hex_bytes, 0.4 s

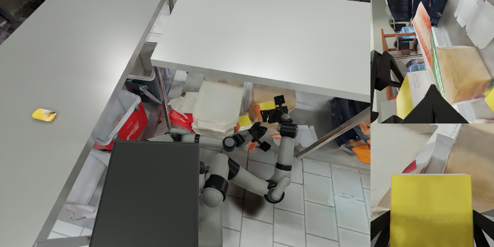R 446 911 561, -17 63 76, 98 0 21, 85. L 418 940 464, 84 33 42, -28 94 -18, 0. Camera 1449, -2 88 47, 100 2 0

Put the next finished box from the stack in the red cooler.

82D7CE78A8658ED7CA19A8658F482282184474DFFF
